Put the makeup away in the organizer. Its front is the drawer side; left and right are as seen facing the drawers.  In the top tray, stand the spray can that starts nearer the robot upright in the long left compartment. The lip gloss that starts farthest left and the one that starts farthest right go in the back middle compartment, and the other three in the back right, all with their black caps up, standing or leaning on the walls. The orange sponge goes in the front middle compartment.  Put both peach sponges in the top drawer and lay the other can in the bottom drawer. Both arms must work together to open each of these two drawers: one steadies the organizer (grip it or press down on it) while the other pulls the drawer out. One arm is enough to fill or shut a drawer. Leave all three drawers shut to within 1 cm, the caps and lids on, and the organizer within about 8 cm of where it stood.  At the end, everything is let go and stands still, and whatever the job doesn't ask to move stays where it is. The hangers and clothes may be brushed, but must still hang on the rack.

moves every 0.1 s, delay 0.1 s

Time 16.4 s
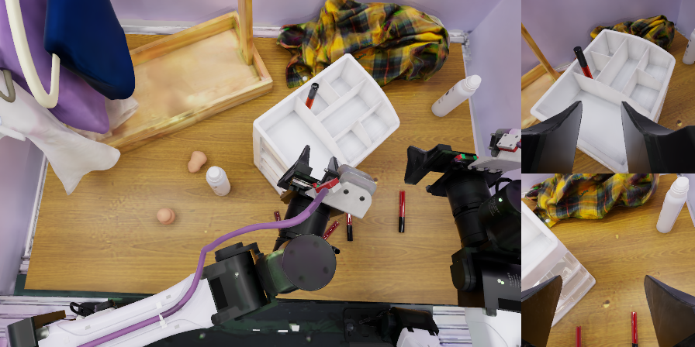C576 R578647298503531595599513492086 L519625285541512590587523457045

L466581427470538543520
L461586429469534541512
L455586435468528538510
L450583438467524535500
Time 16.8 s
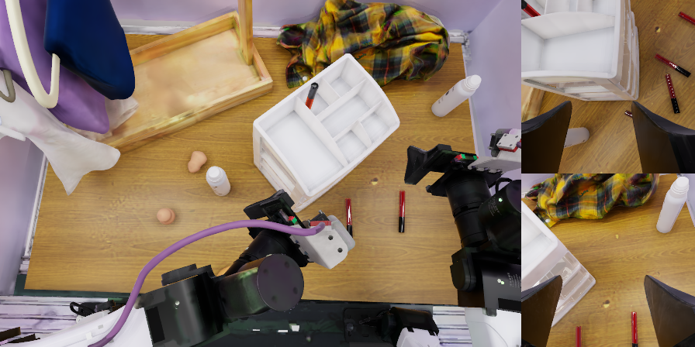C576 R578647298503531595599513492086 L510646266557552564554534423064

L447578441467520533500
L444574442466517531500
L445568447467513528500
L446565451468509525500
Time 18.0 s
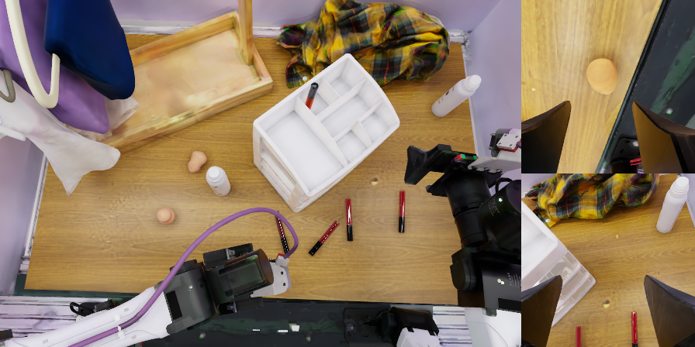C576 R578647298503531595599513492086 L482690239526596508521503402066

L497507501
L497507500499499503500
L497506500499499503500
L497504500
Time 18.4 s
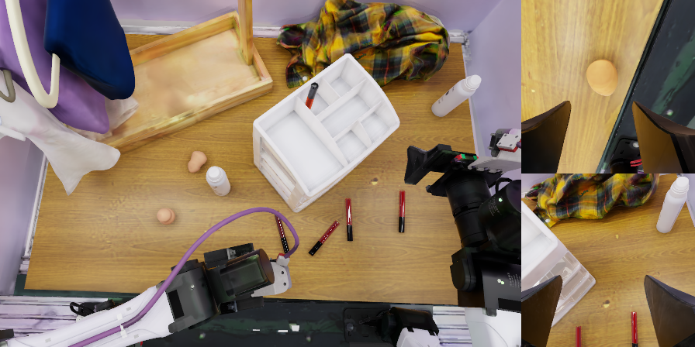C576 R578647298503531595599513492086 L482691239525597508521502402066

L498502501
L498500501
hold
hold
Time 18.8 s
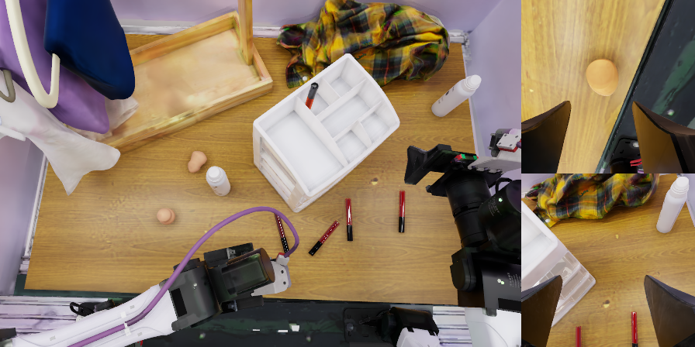C576 R578647298503531595599513492086 L481691239524597507521502402066

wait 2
L506506504501499497500
L513513507502498494500
L511530506502498495500
L508541503501499498500
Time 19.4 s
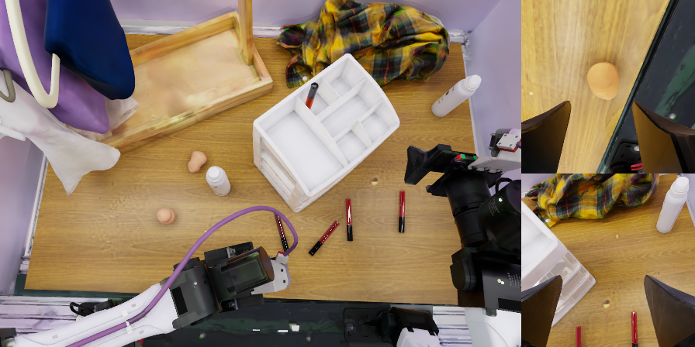C576 R578647298503531595599513492086 L482695239525596508522502402066

L503539500500499500500
L502530500500499500500
L506514502
L508505503501499497500
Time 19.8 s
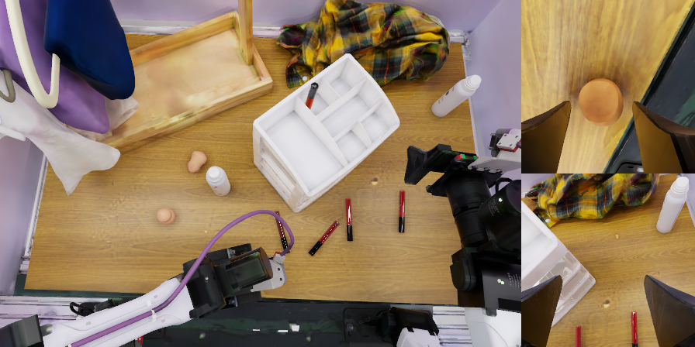C576 R578647298503531595599513492086 L480707238522597507522502403066

L508500503501499497460
L506500502501499498460
L505499501501499498464
L504499501501499499487
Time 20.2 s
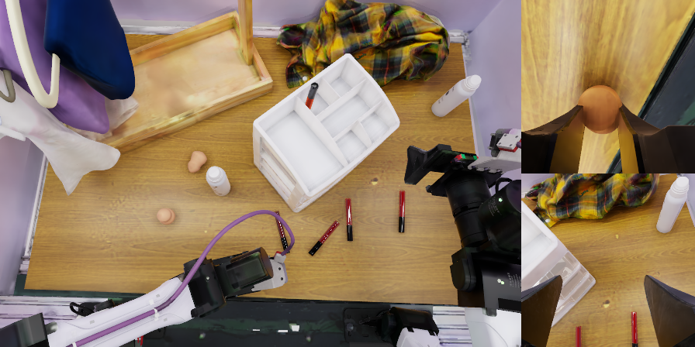C576 R578647298503531595599513492086 L481707239523597507523502403031

L503499501501500499488
L502500501500500499488
L502499500
hold
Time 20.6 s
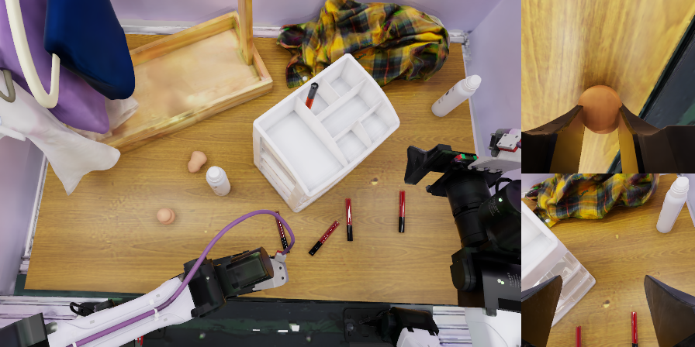C576 R578647298503531595599513492086 L482707239524597508523502403031

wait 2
L495493499500500503490
L491487497499501505490
L506470509507502500490
L524453522514504493490
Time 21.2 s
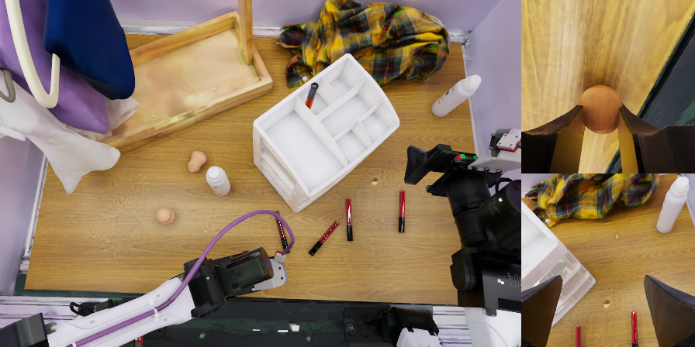C576 R578647298503531595599513492086 L480706239521597507523502403031

L550439535526506483490
L566433542534508478490
L575432543540508475490
L580431545542506473490
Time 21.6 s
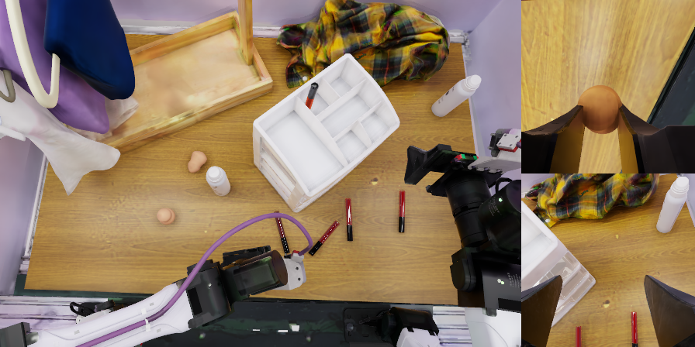C576 R578647298503531595599513492086 L496691248538588527519522404031

L580425545544501472490
L579421544544497471490
L574412541544491469490
L567404539544487466490
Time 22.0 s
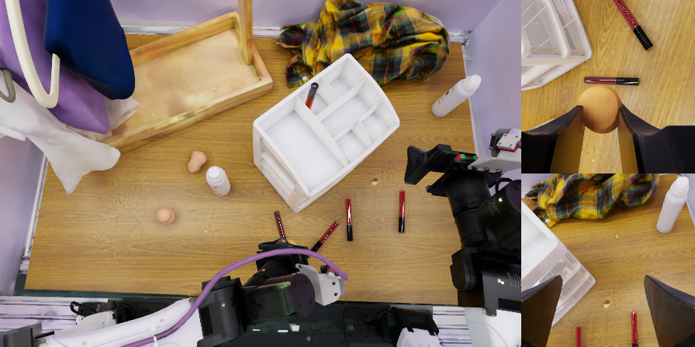C576 R578647298503531595599513492086 L519675257558561554525550417031

L555393537542479462490
L544385535540472457490
L527385530534465453490
L511389525527461449490
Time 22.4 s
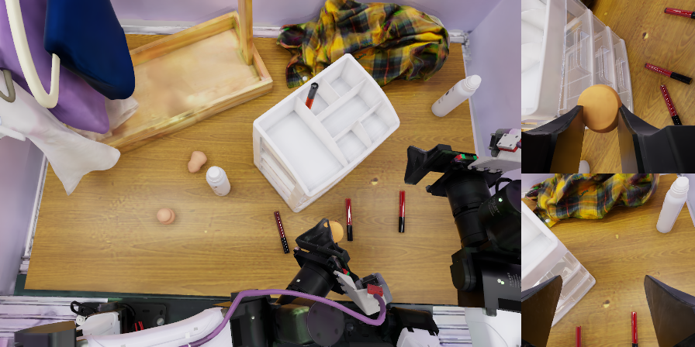C576 R578647298503531595599513492086 L536651266559517579556563446031

L498408520517463450490
L490425516510466451490
L489448519504474460490
L492466523501481468490
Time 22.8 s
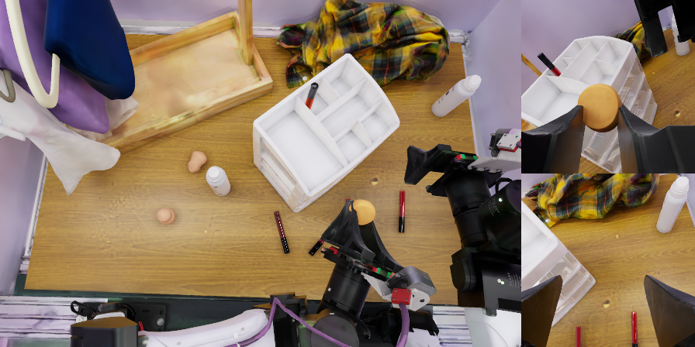C576 R578647298503531595599513492086 L538632271530485594590537477031

L492479525500488480490
L491485526500491487490
L492489520501494493490
L496490511501497494490
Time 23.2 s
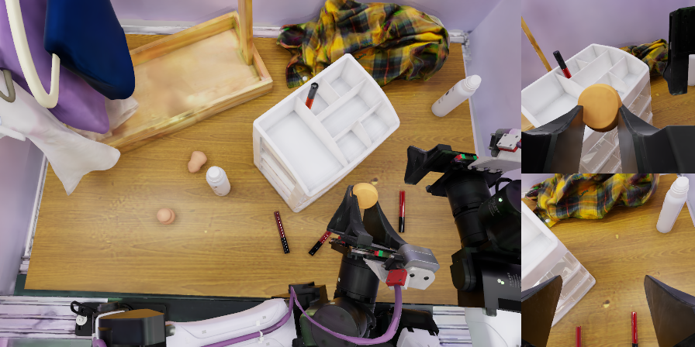C576 R578647298503531595599513492086 L537629278517482597596524487031

L500491503501499496490
L501491500501500497490
L500490500501500497490
L500491500
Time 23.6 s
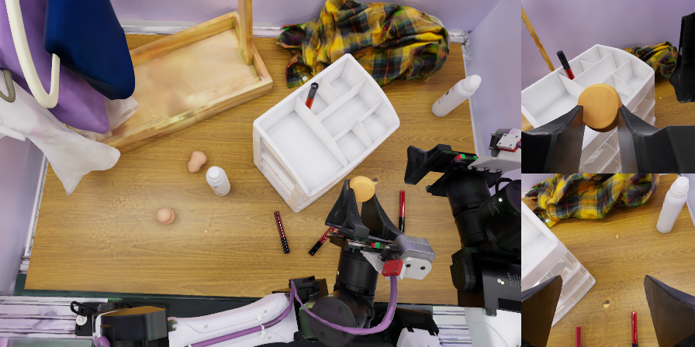C576 R578647298503531595599513492086 L536629278516481597597522488031

L500492500
L500495500
L501497500
hold
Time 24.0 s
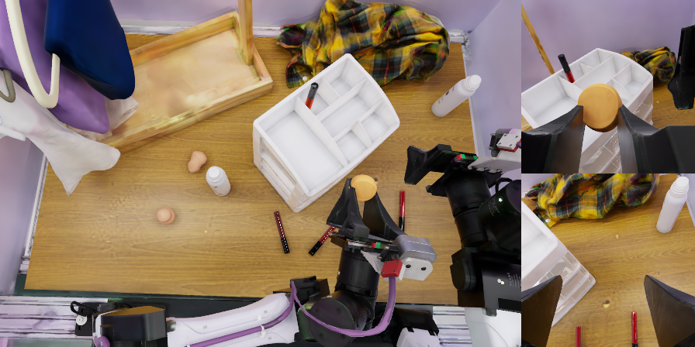C576 R578647298503531595599513492086 L536627278516480597597519488031

hold
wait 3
L503502504500501501490
L506503508499503502490
L508504520499503502490
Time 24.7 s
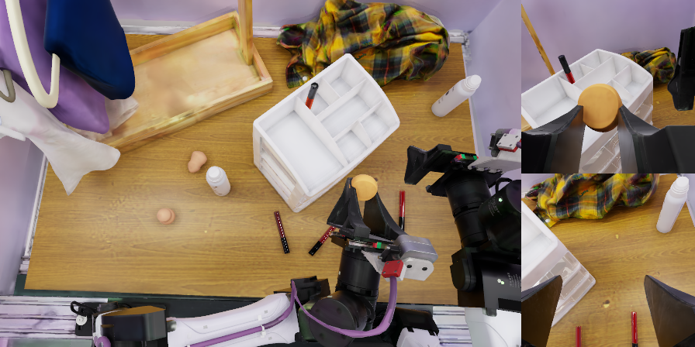C576 R578647298503531595599513492086 L537627279516480597597519488031

L511504532500504502490
L511503546500503501490
L512504553500503502490
L511504550500503500490
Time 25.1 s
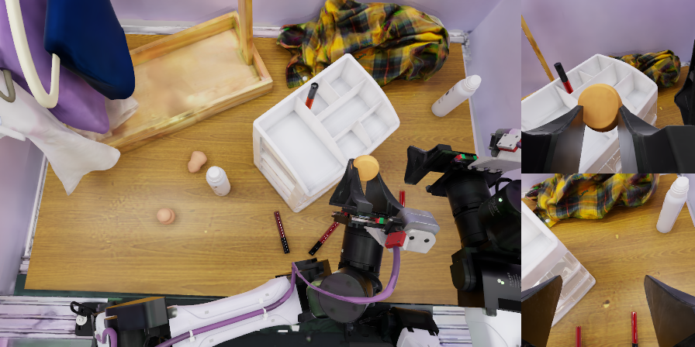C576 R578647298503531595599513492086 L538627291514480597597520490031

L509502544501503498490
L507511529501503497490
L506519517501503496490
L506531507500504498490
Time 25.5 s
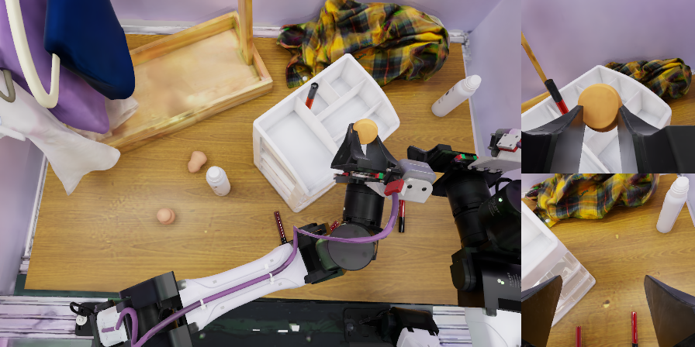C576 R578647298503531595599513492086 L539629303513480597598519491031

L506538502500504499490
L504538501500503501490
L503533501499502502490
L501521501
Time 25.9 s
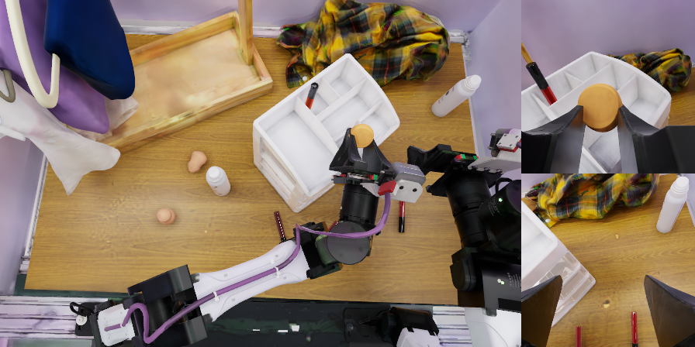C576 R578647298503531595599513492086 L541639303515481597597520489031

L499510501
L499505500501502498517
L499505500501502498517
L499506500500502499515
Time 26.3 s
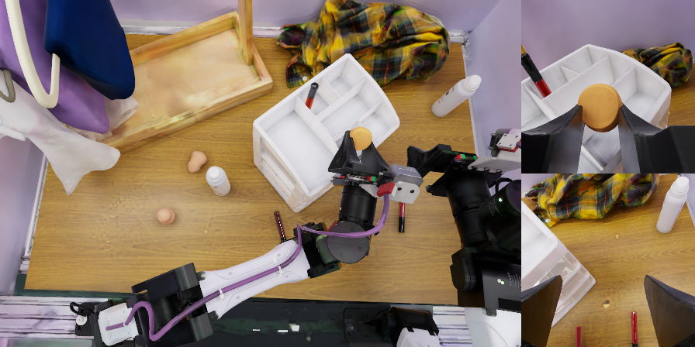C576 R578647298503531595599513492086 L541640303515480597597520489046

L499507501
L499506501
hold
L499498501
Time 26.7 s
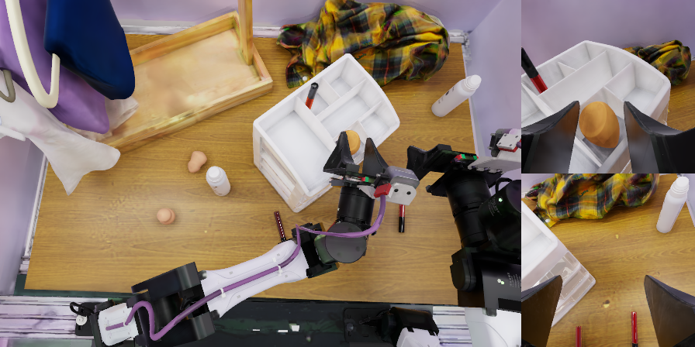C576 R578647298503531595599513492086 L541643304516481597597521488047

L499496500
L498496500
L498496500
L498497500
